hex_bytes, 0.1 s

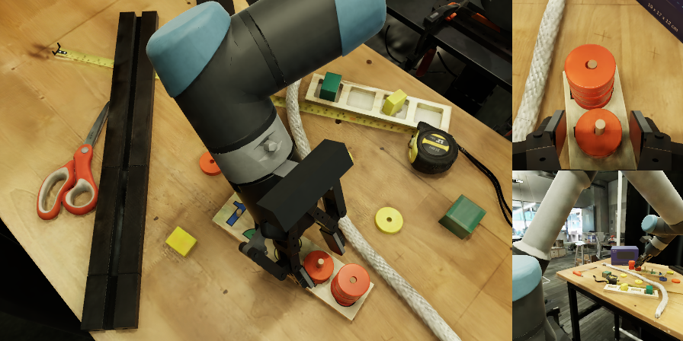R 67 489 134, 44 79 -43, -70 1 -71, 46. Camera 538, -1 89 46, 100 1 0

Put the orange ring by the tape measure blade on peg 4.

8397FD7BB800800800759
